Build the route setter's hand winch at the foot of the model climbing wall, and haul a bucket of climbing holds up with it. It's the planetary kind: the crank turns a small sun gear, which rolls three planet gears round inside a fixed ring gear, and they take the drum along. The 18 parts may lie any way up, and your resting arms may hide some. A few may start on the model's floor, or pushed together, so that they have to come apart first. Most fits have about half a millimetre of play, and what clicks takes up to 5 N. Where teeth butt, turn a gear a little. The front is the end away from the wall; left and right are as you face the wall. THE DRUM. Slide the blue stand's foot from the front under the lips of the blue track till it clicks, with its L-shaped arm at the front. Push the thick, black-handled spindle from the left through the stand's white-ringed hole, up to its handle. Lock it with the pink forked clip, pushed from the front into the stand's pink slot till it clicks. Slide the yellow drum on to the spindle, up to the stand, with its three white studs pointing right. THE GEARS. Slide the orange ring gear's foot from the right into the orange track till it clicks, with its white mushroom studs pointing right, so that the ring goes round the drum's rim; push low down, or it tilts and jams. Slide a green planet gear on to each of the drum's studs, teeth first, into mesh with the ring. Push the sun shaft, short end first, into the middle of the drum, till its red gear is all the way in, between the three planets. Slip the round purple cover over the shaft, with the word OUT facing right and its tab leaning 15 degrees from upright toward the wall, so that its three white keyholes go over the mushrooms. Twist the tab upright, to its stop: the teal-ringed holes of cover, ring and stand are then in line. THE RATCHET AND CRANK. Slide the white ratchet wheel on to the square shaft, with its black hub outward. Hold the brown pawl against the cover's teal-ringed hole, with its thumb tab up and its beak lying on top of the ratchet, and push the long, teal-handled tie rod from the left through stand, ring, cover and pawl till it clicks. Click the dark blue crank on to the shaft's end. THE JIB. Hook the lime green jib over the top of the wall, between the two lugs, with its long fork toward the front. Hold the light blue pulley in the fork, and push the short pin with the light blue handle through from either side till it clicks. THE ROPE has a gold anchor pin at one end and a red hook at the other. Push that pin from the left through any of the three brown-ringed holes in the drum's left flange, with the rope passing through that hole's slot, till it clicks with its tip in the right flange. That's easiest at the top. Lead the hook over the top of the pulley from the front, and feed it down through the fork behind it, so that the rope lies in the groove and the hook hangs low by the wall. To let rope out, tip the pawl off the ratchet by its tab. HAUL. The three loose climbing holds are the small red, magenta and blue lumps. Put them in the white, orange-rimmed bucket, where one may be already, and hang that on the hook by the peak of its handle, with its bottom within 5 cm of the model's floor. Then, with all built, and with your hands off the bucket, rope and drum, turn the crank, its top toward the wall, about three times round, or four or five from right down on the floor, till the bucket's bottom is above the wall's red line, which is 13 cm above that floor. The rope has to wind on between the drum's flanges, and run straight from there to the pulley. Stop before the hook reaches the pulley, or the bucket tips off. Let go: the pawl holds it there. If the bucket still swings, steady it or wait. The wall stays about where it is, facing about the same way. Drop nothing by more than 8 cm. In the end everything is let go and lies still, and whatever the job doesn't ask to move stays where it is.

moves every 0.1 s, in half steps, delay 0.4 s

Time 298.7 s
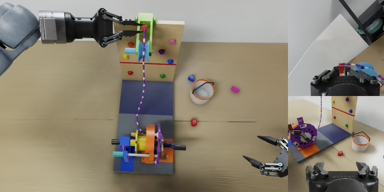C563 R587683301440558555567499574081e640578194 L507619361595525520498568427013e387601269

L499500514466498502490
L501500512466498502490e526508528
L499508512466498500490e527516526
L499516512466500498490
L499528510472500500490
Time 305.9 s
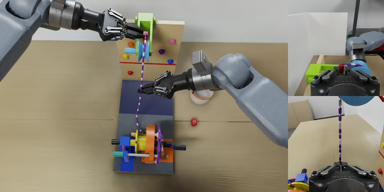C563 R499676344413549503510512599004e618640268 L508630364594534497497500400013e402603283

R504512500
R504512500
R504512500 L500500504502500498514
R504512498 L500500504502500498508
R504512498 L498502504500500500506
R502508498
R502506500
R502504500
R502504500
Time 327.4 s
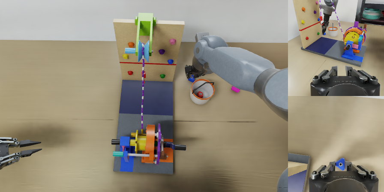C563 R556723387498597524599500510024e583600297 L426683299583546530535498406021e368602199

R498468500e480462499
R498486502
hold
hold
R498496502
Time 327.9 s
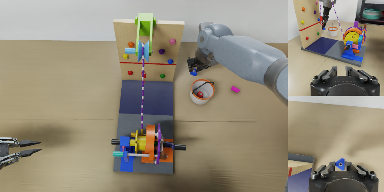C563 R555711387497597525600500510024e583590296 L426683299583546530535498406021e368602199

R498498502
hold
hold
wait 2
R511462517504494500490
R518426531506490500490
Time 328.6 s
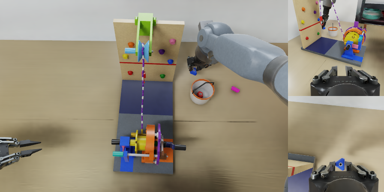C563 R555710387498597524599500510024e582587295 L426683299583546530535498406021e368602199

R536406494512484499490e512398465
R548410443516478497490
R534452396510484503490
R511486382504486504490
R507504388502488502490
R510506402502492502490
R506512406502492500490
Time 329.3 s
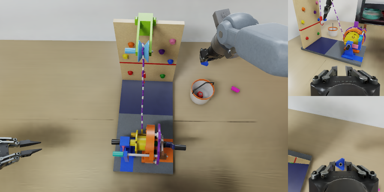C563 R563691384494594534597498522024e587569288 L426683299583546530535498406021e368602199

R508516408502494500490
R500514440
R497508476
hold
hold
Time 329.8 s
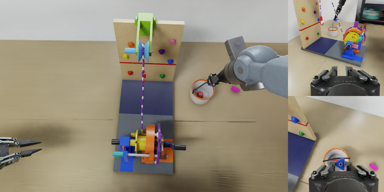C563 R566691361490592537595498530024e600558274 L426683299583546530535498406021e368602199

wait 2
R498516506
R495534512
R497548516
R497548518
R495550520
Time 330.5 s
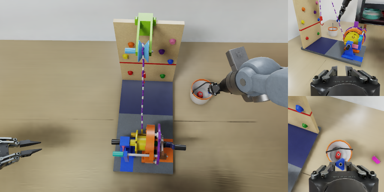C563 R566693355489592537595499531024e603558272 L426683299583546530535498406021e368602199

R495552522e498546530
R495548520e500546526
R499540516
R499532514
R497518510
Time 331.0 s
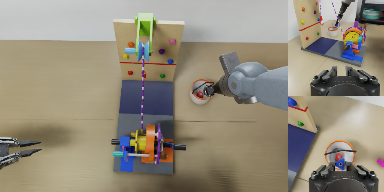C563 R564704360489592537595498532024e600565279 L426683299583546530535498406021e368602199

R498514506
R498516508
R498518506
R498516506
R498514506
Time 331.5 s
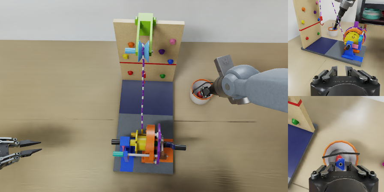C563 R564711363489592537595498531024e599572284 L426683299583546530535498406021e368602199

R498514506
R498512506
R498510504
R498506502e506510500
R500504502e506508500
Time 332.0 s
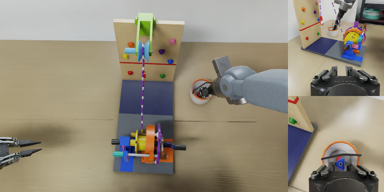C563 R563715364489592537595498531024e598575285 L426683299583546530535498406021e368602199

R502504500
R502504498
R502504498
R502504498
hold
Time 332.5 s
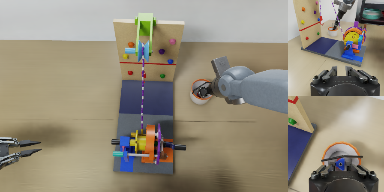C563 R563716365489592537595499531024e598577286 L426683299583546530535498406021e368602199

hold
hold
R500500500500500500514
R500500500500500500509
R500500500500500500507
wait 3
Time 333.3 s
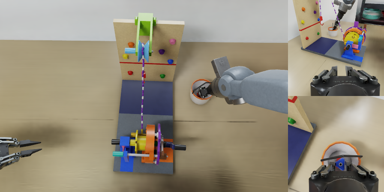C563 R563716365489592537595499531028e599577286 L426683299583546530535498406021e368602199

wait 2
R503476490
R505452480
R508432474
R508428468
R508420466e544456443
R506416464e546456437
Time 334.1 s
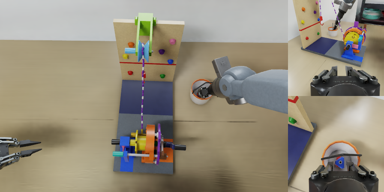C563 R564714364489592537595498531032e600575284 L426683299583546530535498406021e368602199

R529450488496482498500
R556488509492466496500
R594522536490460491500
R603540548489454489500
R611548555489452489500
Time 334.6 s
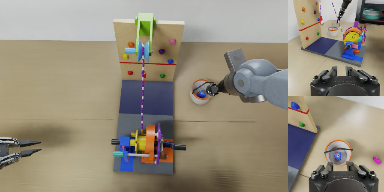C563 R566696356488593536594498534032e607565273 L426683299583546530535498406021e368602199

R611546561491450489500
R613546559491452487500
R611546559491452487500
R570524540496474492500
R533504524502496494500
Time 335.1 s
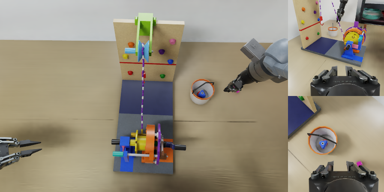C563 R587703363482597518570500572032e605573279 L426683299583546530535498406021e368602199

R504494508
hold
hold
hold
R496514502507496514500
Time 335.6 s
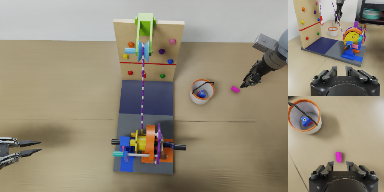C563 R604710372485599508549500587032e599590289 L426683299583546530535498406021e368602199

R494528502514492527500
R504540496514494531500
R500538502514494531500
R496538506512494527500
R496542506511496521500
R491540510507498510500
R491534510
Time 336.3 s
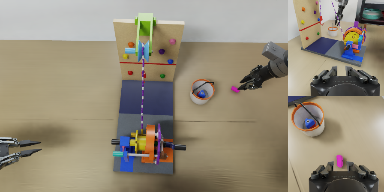C563 R602715372466593516543501590032e605597287 L426683299583546530535498406021e368602199

R489516509
R496504504e504510496
R502498502500502500468e508504494
R502500504500502502468
R500502500500500500479
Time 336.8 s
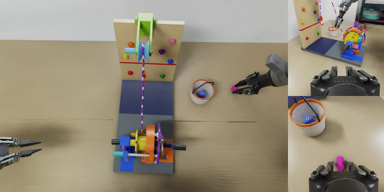C563 R599725373455587520541500591032e607611286 L426683299583546530535498406021e368602199

R500502500502500500482
R500502500500500500482
R500502498500500500482
hold
hold
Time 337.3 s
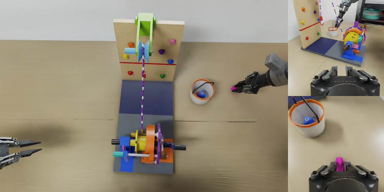C563 R599725373454587520541500591019e607612286 L426683299583546530535498406021e368602199

R500476500
R500452500
R500434504
R498434502
R498462500
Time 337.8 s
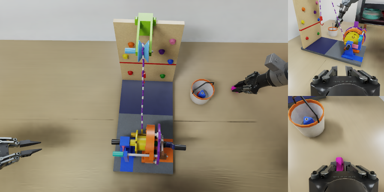C563 R599724373455587520541500591019e608611286 L426683299583546530535498406021e368602199

R498486500
hold
hold
hold
hold
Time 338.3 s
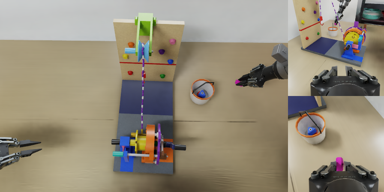C563 R599712374455587521541499591019e610600284 L426683299583546530535498406021e368602199

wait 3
R486494493511478489490
R475488486524456475490
R457482481528446474490
R451484475526446475490
R456486473526446475490e497438484
R458486473526446473490e499444482
R455486475526448475490
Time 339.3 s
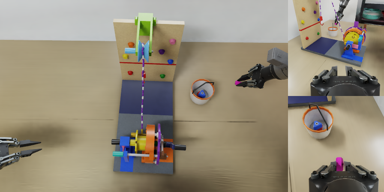C563 R598711372462590523520484597019e610593283 L426683299583546530535498406021e368602199

R453486475524448475490
R459488476521452477490
R465490478519458481490e499468486
R473492480517464483490e503476484
R473492484517468485490
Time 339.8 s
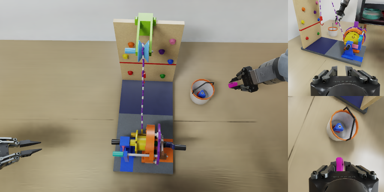C563 R588707367474592530461461584019e608576279 L426683299583546530535498406021e368602199

R473492484515468485490
R475492484515470485490
R477492487515470485490
R477494485513470485490
R477494487513470485490e500488492
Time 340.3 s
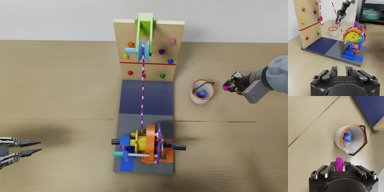C563 R582704363478590538429459557019e606568277 L426683299583546530535498406021e368602199

R479492487515472485490e503488490
R477492487515472487490
R477494485515470487490
R479494487515470485490
R479494485515470483490
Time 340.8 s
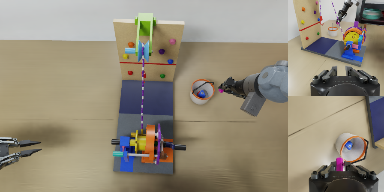C563 R578703361480587544412464532019e604564276 L426683299583546530535498406021e368602199

R475492484515468483490
R475492482515468483490e496490496
R477492485517464483490e498492496
R475492484517464483490
R475492482519462479490
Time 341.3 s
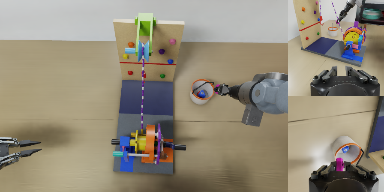C563 R573700359480583552403475502019e601560275 L426683299583546530535498406021e368602199

R471490480521458477490
R485498485511476487490e498496498
R498502492e514504493
hold
hold
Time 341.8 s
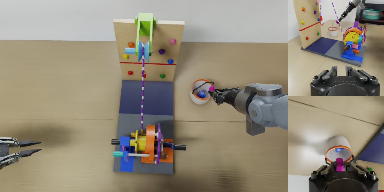C563 R567697356475577559406496465019e598557275 L426683299583546530535498406021e368602199

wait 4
R495514510
R491528521
R490538527
R492538532e502542526
R490538533e502542526
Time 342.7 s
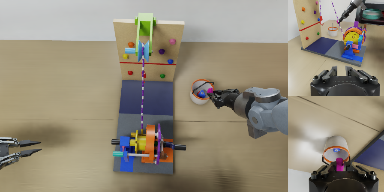C563 R565698355474576559409500459019e598559276 L426683299583546530535498406021e368602199

R490538533
R490536529
R492532526
R495526522
R497514514
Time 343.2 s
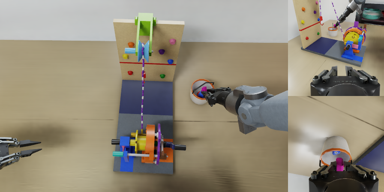C563 R562706361473576559409500459019e597566282 L426683299583546530535498406021e368602199

R497512510
R495514510
R495514510
R495512510
R497512510
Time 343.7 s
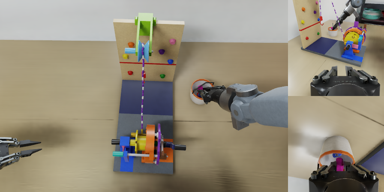C563 R561712366474576559409501459019e595573286 L426683299583546530535498406021e368602199

R496512508
R498512508
R500512502
R506512498
R506510496
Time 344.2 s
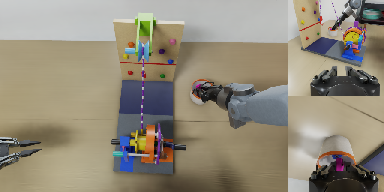C563 R560715368474576559409500459019e594575288 L426683299583546530535498406021e368602199

R506510494
R506510494
R506510494
R506510494
R506510494
R506510494
R506508494496502500514
R506506494498502498509
R506504498498500498506
hold
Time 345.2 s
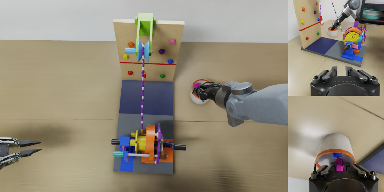C563 R559715370473576560409500459019e593576288 L426683299583546530535498406021e368602199

hold
R498498502
R505476484
R514454469
R519442457
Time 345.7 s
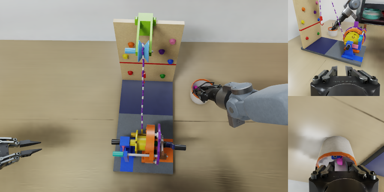C563 R560716369474577558409500459027e593576288 L426683299583546530535498406021e368602199

R519440449
R525434447498504504500
R531428446496506504500e548440427
R540444470487520509540e552460433
R546462495479534517540
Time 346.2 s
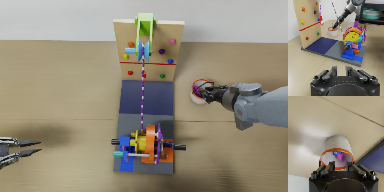C563 R563706361474577559409501459027e598567281 L426683299583546530535498406021e368602199

R545468513473544522540
R545468523470550524540
R536474526470550524536
R535480524469550522523
R527486522469550522510
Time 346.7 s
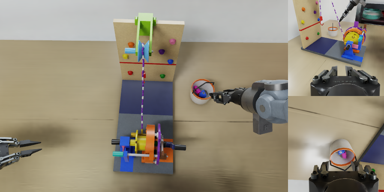C563 R575695354479584550403485483067e606557269 L426683299583546530535498406021e368602199

R523490521469550522500e505524514
R517496521469548522500e503530522
R513500523469550522500
R507506522469550522500
R499508522469550522500e500548532
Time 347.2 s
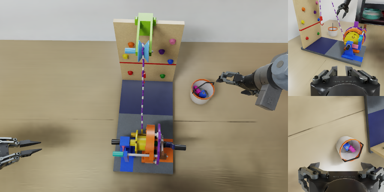C563 R581691357479592534411468531102e608558268 L426683299583546530535498406021e368602199

R495516520467550522500e508560531
R489518521468550524500
R487522519471548520500
R481524519471546518500
R479522515477536517500e505558520
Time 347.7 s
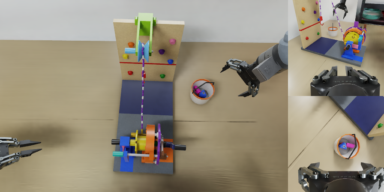C563 R581692360471594516444470577102e607568276 L426683299583546530535498406021e368602199

R485520513483528513500e509552513
R483516511487522511500
R481516509490516507500
R480514505490516507500
R480514505490516507500
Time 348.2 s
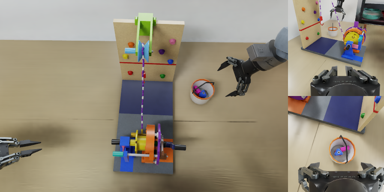C563 R576697363458591505483486598102e607581283 L426683299583546530535498406021e368602199

R482516505490516507500
R480516505490516507500
R490510503494508504500
R498504502
hold
